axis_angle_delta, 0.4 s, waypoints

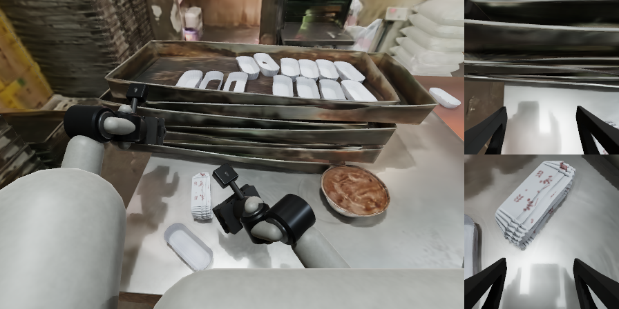R 386 79 95, 53 47 -71, 67 -75 0, 62. L 557 285 202, 73 -9 -67, -12 -99 0, 64. Base. Camera 63 60 606, 71 1 -71, 0 -100 -1

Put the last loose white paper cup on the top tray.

right position: -0.8 0.0 -1.1; gripper: 6.3
left position: -0.4 0.1 -0.9; rotation: -0.08 0.68 0.73 0.6; gripper: 6.5
base: 0.0 0.0 0.0
